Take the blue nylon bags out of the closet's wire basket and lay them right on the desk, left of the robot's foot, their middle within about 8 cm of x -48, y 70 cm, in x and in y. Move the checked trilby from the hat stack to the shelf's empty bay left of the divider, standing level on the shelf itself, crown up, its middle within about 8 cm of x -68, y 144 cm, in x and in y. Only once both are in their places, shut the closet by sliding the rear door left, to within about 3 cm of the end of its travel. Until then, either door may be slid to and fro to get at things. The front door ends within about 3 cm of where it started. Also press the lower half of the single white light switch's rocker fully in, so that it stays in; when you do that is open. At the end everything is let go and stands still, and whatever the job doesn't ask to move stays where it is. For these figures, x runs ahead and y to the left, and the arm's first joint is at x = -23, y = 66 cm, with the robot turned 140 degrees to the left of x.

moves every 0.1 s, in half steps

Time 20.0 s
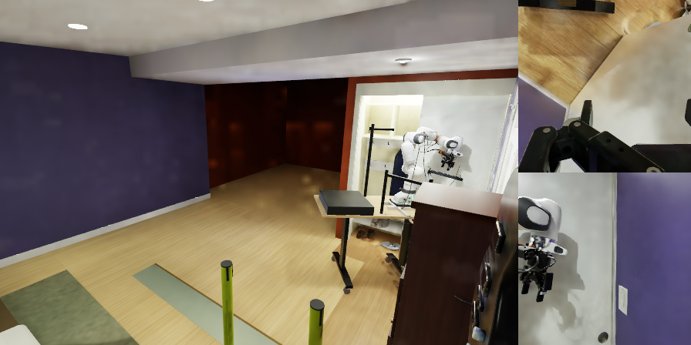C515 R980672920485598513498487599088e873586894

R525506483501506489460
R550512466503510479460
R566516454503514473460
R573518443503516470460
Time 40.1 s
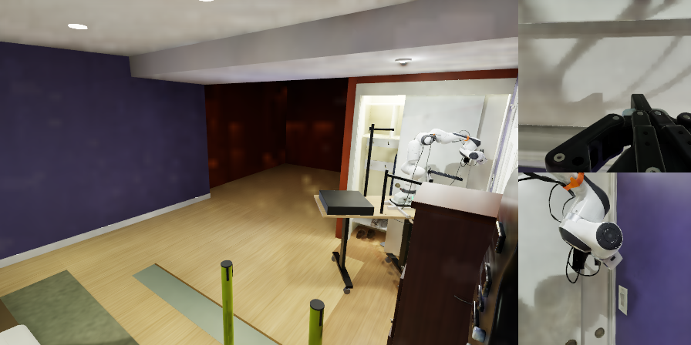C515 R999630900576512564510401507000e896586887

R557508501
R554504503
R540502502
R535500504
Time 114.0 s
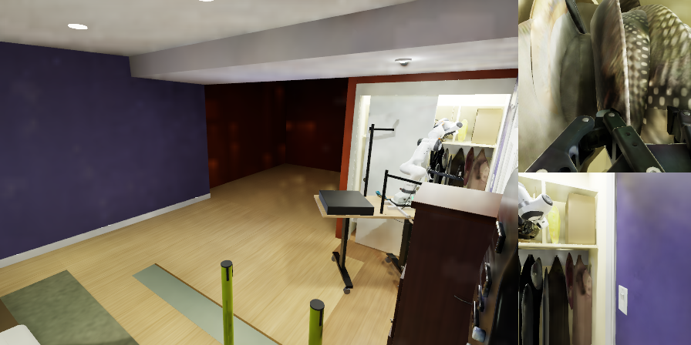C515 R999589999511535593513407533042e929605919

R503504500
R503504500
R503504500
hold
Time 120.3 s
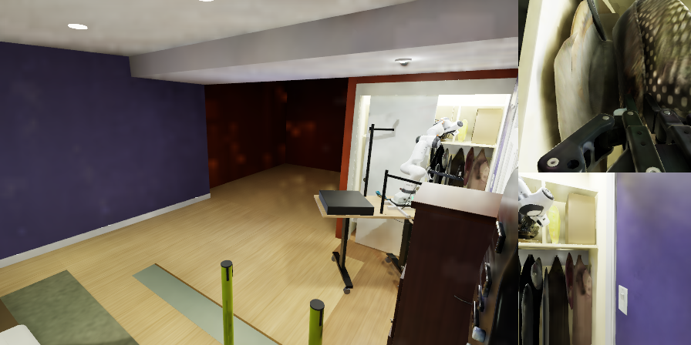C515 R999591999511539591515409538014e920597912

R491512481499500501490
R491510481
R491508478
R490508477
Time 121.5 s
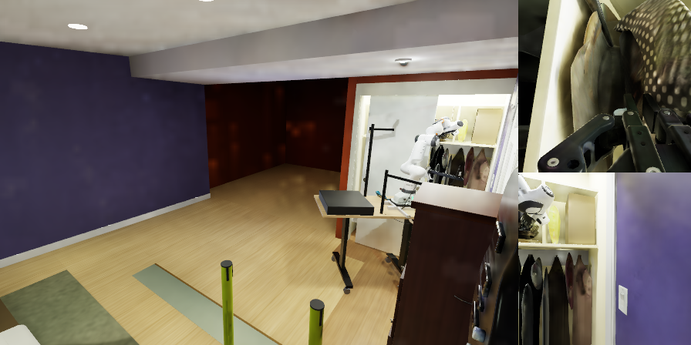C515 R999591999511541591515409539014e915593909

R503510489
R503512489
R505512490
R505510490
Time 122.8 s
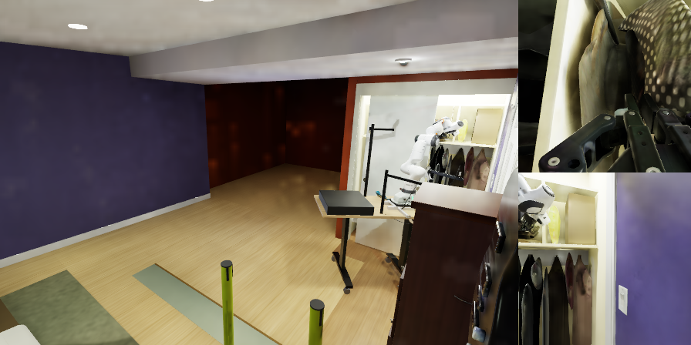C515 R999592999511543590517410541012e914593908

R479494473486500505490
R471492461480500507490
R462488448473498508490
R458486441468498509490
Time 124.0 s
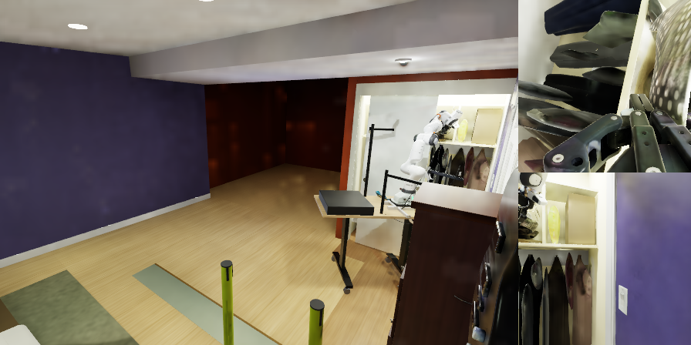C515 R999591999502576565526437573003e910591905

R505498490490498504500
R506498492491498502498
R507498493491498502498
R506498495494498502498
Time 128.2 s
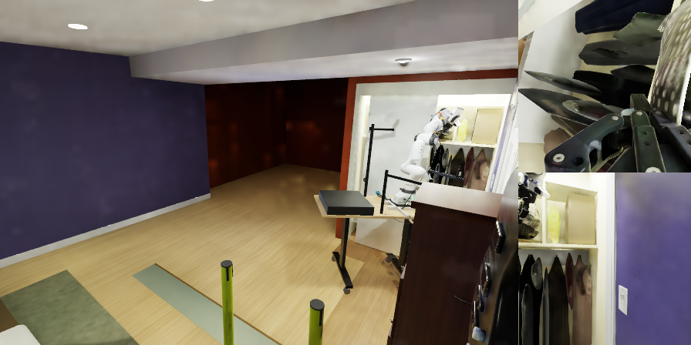C515 R999590986499583555526447581002e909590904

R478500424499492501499
R485504423500492503499
R490504434501490504499
R494502427504490504499
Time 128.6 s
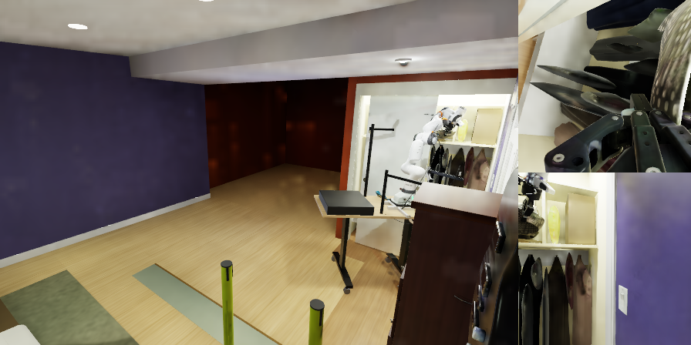C515 R999590974500585553526449582002e905589900

R496500423504488504499
R499498418505488503499
R502496412505486503499
R502496412505486503499
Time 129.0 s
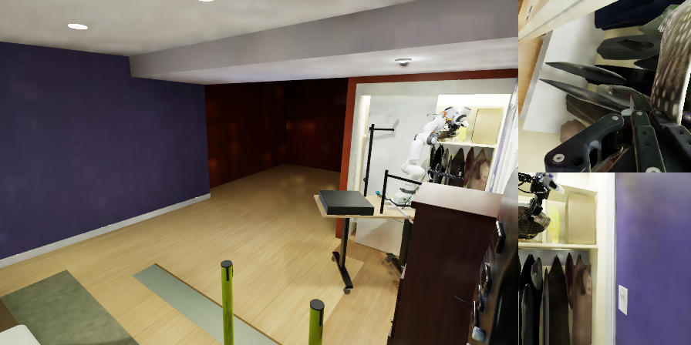C515 R999591961498585553524449583002e905588898

R504494411505484503499
R502492439505486503499
R501498441505484503499
R501504438505482503499
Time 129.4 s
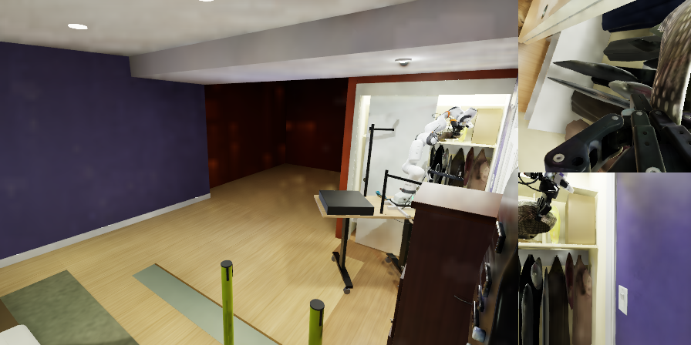C515 R999592948495585553521449583002e906588895

R504510427505480503499
R506508444507482502499
R500526455508478503499
R489544464510472505499
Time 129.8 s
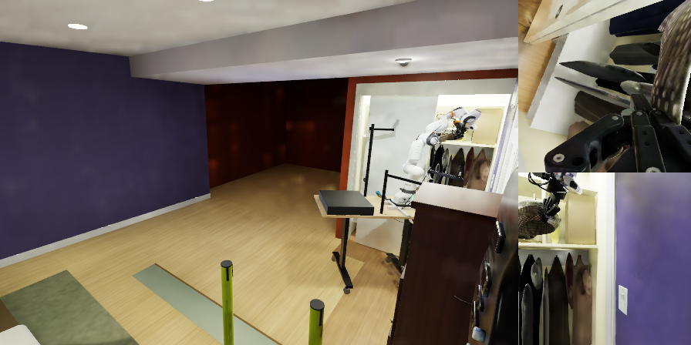C515 R999596938491584553516449584002e906589893

R480562462511468506499
R482550473510474505499
R476554476512474505499
R467558478512474505499
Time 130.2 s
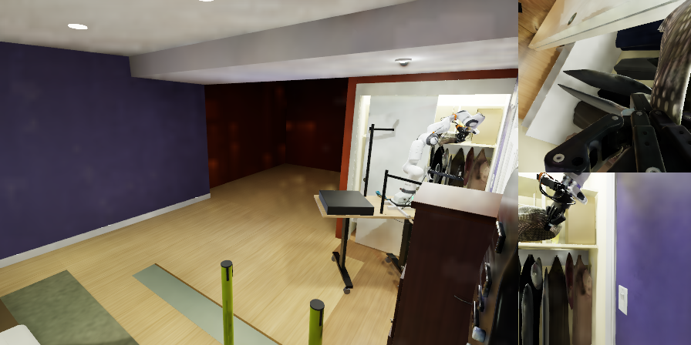C515 R999605932483583553507447585002e906589892

R459566475512470505499
R461550481512476505499
R462554478511476503499
R459560475511474503499
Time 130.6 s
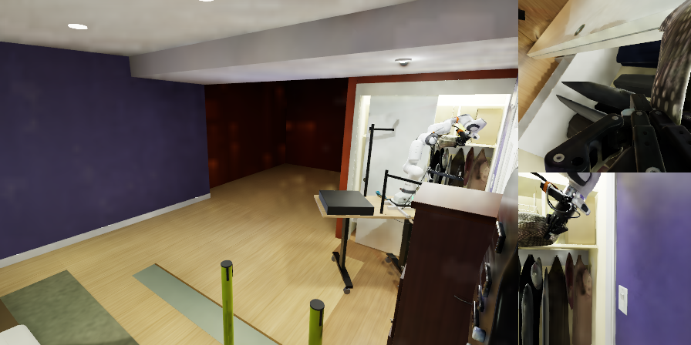C515 R999615928476580554499444583002e904588892

R455570470510470505499
R462554475508476503499
R462558472507474505499
R461562471508472503499
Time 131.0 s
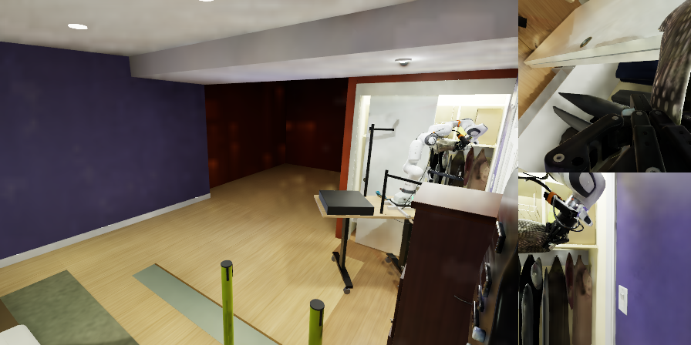C515 R997626924468578554491441580001e903588891

R458570465508470503499
R465554472505476503499
R465556472505476503499
R463560474507472502499
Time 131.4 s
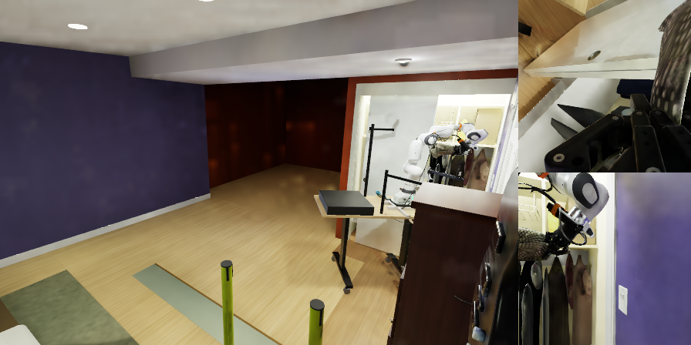C515 R992636920461576552483439577001e903588891

R459570472507468502500
R466554477507476502500
R467558481506474500500
R467564484506472498500
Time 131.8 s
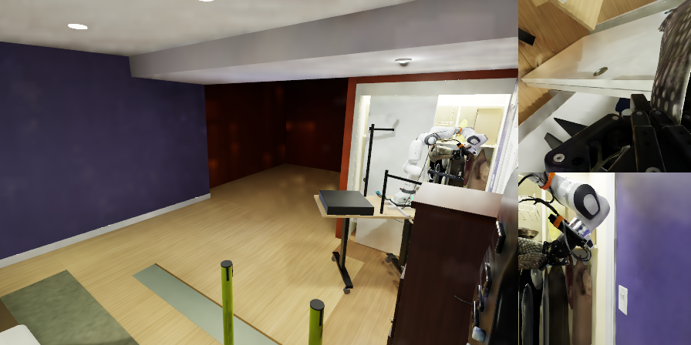C515 R987646916453574549475436573001e903588891

R464574484506468498500
R472558490504474499500
R469560498503474497500
R466564504503470495500
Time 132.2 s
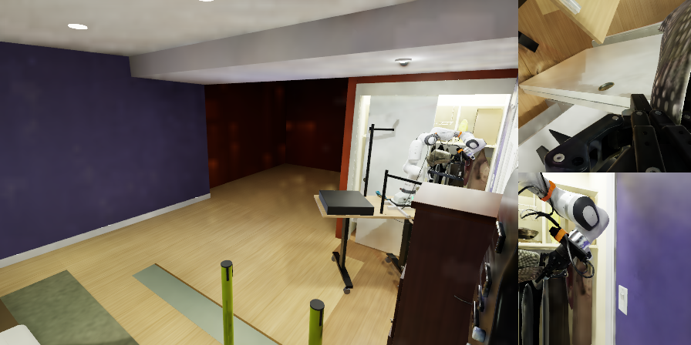C515 R982657914448573544466435568001e903588891

R460574506503466495500
R466558506503472495500
R462558512502472493500
R459558515503470492500
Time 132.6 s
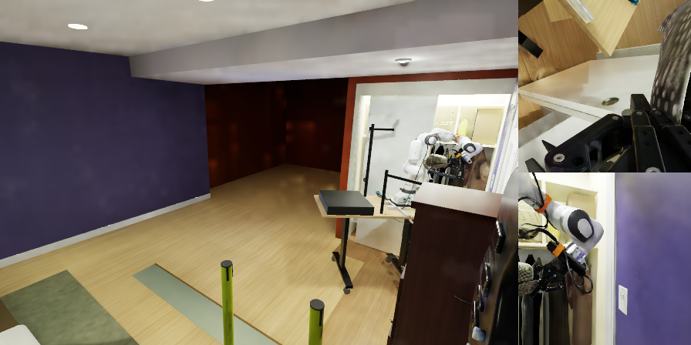C515 R977668915443573538457434562001e903588892

R452566518502466490500
R461550516501472492500
R458552519501470492500
R458554522502468490500
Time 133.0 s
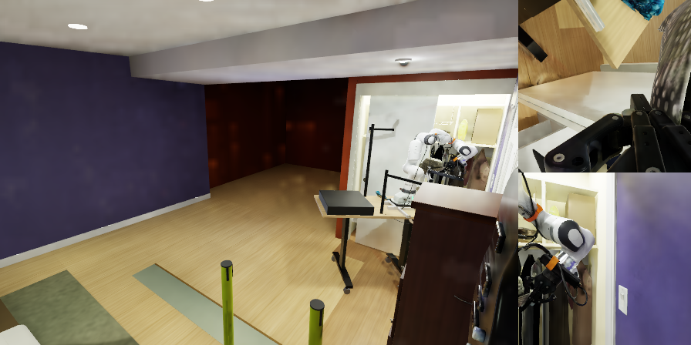C515 R971676917441574531448435556001e901587893

R452562524501466489500
R462546520501472492500
R459548523501472492500
R459552523502470490500
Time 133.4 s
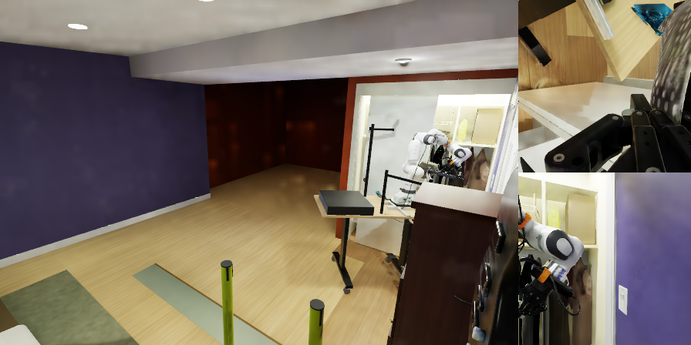C515 R964687921439576522438437547001e898587894

R453562526502466487500
R462546520502472490500
R460548522502470490500
R460550522502468490500
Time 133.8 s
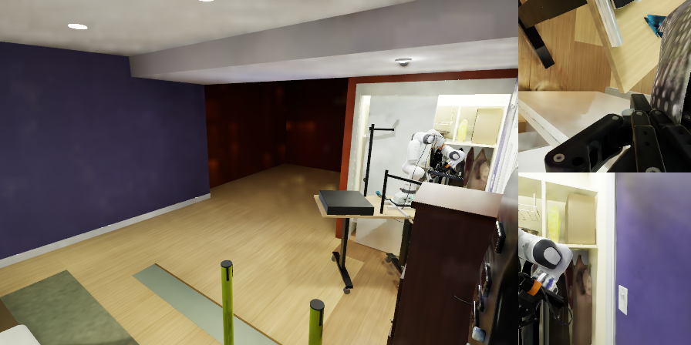C515 R959695924440578516431439539001e896586895

R456560526501466489500
R466546522501472492500
R462548523501472492500
R462550523502470490500
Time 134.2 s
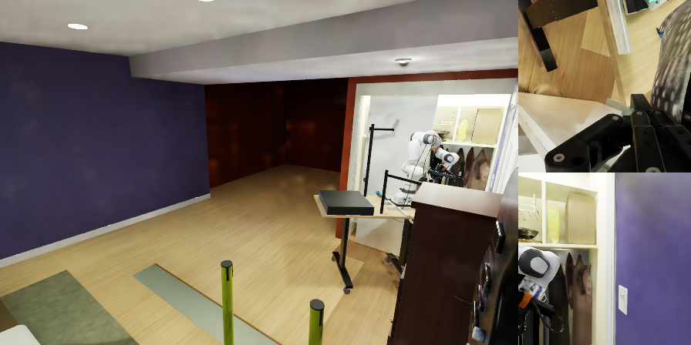C515 R952706928441581507424442529001e894586897

R459560526501466489500
R466544522501472492500
R462544523501476492500
R460546527502478493500
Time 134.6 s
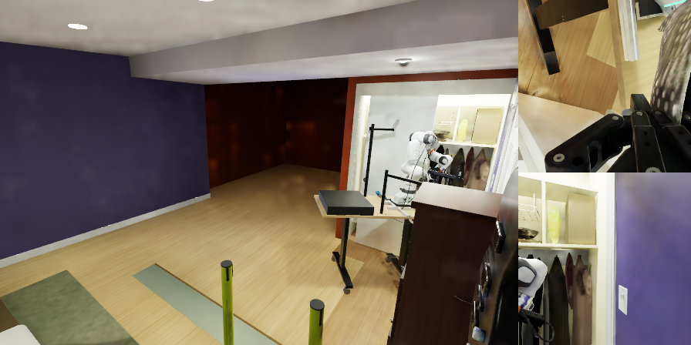C515 R945715932444583500419445519001e894586898

R454554530502480493500
R463540525500484494500
R457540530500490497500
R452542537500498497500
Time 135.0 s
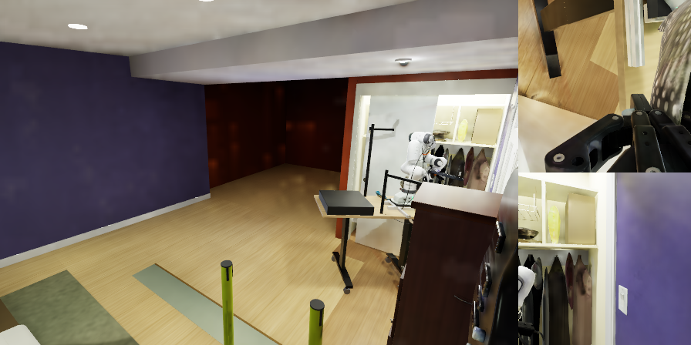C515 R938723934446584495416447514001e893586900

R443548545500502500500
R454536541
R449538545499510501500
R446540551497514503500
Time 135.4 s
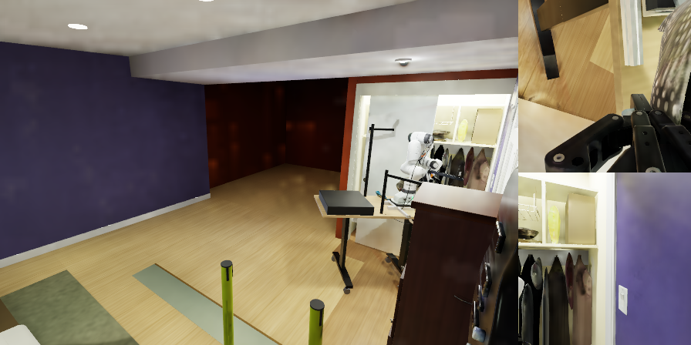C515 R931729937447585494416448515001e893586901

R436548554498518504500
R448538546498514504500
R448542546498516504500
R445544549497518505500
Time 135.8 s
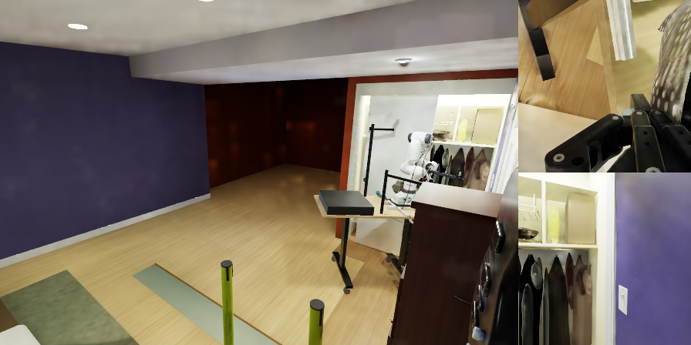C515 R921736942446584497418448523001e894587903

R437550556497518505500
R449540548497514505500
R462548542498510504500
R474552537500510503500
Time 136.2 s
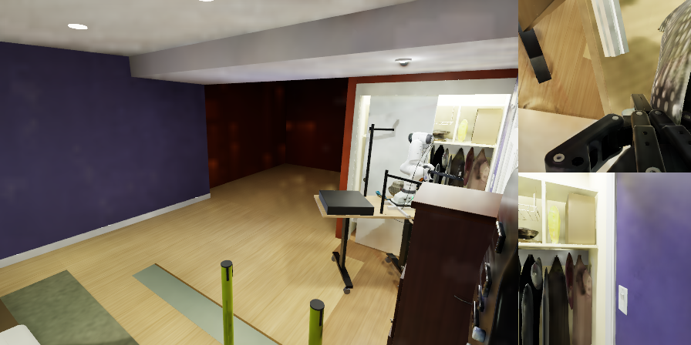C515 R914743945446584498419449529001e898588906

R484542533501508504500
R488544529502506506500
R493544528502504506500
R497542530
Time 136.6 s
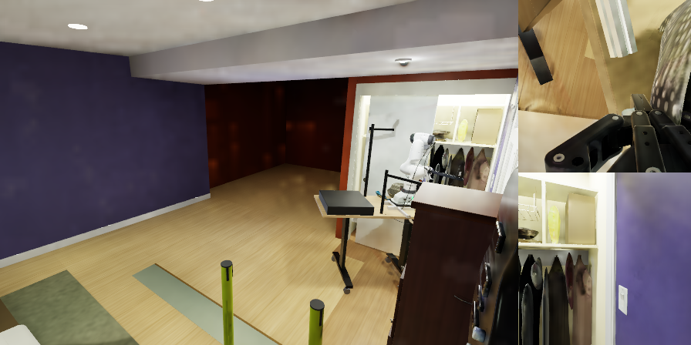C515 R913749945446584499420449531001e904590909

R495532531504502504500
R498526534504500504500
R499522535504500504500
R502522536505500506500
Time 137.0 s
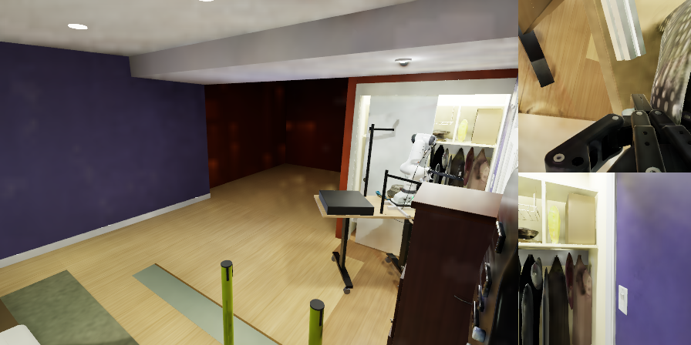C515 R912753944446584498420449532001e908591911

R502522536505500506500
R504526534505500503500
R504530531505500503500
R502528530505500503500
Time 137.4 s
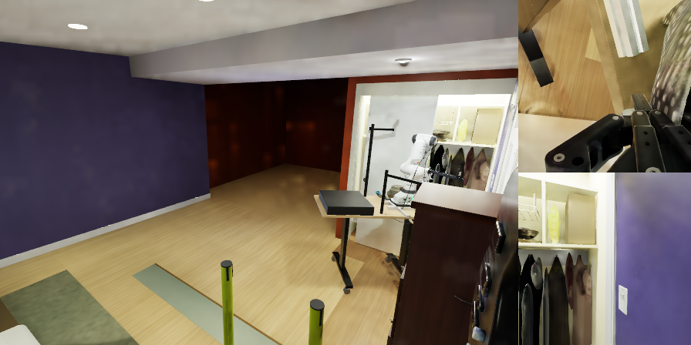C515 R912754945445584499421449533001e910592912

R501524528505500503500
R501520526505498503500
R501518526505498503500
R501516526505498503500
R501516526505498503500
R501516526505498503500
R501516526505498503500
R501516526505498503500
R503502524507498502500
R503488524510500502500
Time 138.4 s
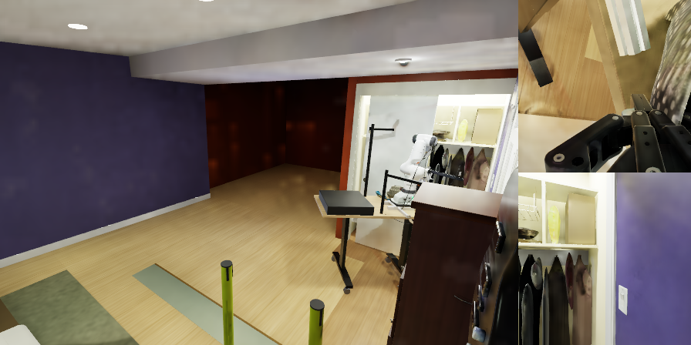C515 R912755946445584499421448533001e911593912

R502482533514500501500
R503474540519500497500
R503478543520502496500
R502482541520502496500
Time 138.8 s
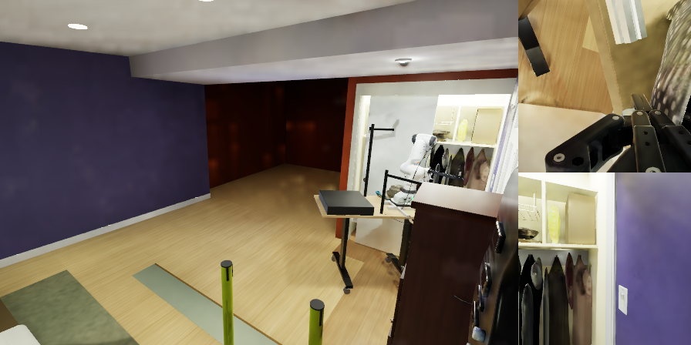C515 R912754949446584504421448531000e910592912

R503488537520502496500
R502490530516500497500
R504496529517500495500
R502498530519502497500
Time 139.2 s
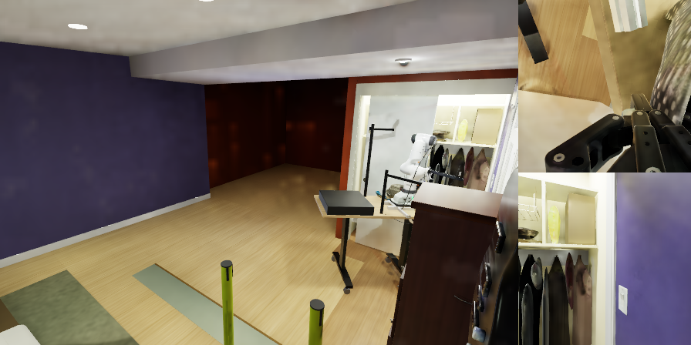C515 R912753951449585510419448527000e908592912

R502498530519502497500
R501496526514502498500
R503496521510500499500
R503494521508500501500
